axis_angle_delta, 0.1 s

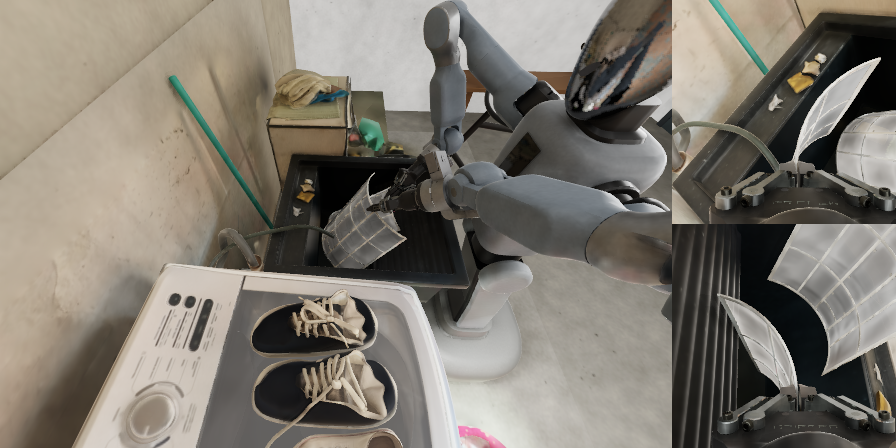R 350 -190 276, 71 47 -52, 62 -6 79, 4. L 435 20 443, 64 -36 -68, -73 -57 -38, 3. Camera 502 524 1015, 3 -62 -79, -100 -5 0

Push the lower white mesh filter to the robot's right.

right position: 2.6 -2.3 -1.5; rotation: -0.70 0.70 -0.11 1.4; gripper: 0.0
left gripper: 0.0
